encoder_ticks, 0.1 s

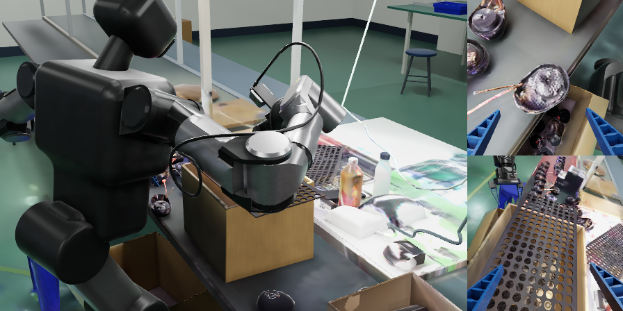R joints 16 -81 -34 -125 50 -63 18, 311 -202 357, 29 78 -55, 94 -14 31, 100. L joints 6 59 -6 -107 -85 -62 -19, 282 245 73, 20 -63 -75, -95 -31 0, 100. Camera -689 -1035 844, 68 63 -38, 68 -73 0
2229,1131,1656,630,2615,1336,2250,100,2114,2719,1984,827,1076,1341,1831,100

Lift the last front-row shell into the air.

2229,1131,1656,630,2615,1336,2250,101,2109,2717,1979,826,1074,1341,1829,101
